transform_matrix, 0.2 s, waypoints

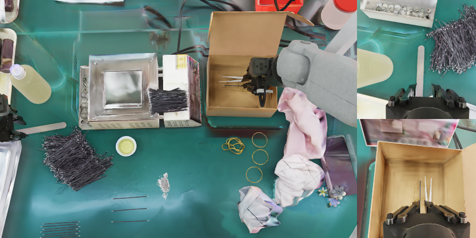R 559 -215 36, 17 25 -95, 98 -1 17, 13. L 436 377 61, 5 -15 -99, -98 -19 -2, 33. Camera 171 -24 1212, 24 -1 -97, -3 -100 0
right matrix: -0.037 0.985 0.169 0.559 0.968 -0.007 0.250 -0.215 0.248 0.173 -0.953 0.036; gripper: 0.013
left matrix: 0.183 -0.982 0.047 0.436 -0.970 -0.188 -0.152 0.377 0.158 -0.017 -0.987 0.061; gripper: 0.033

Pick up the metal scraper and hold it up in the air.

right matrix: -0.036 0.985 0.169 0.559 0.968 -0.008 0.250 -0.215 0.248 0.172 -0.953 0.036; gripper: 0.014
left matrix: 0.168 -0.985 0.036 0.440 -0.976 -0.171 -0.135 0.379 0.139 -0.012 -0.990 0.056; gripper: 0.032
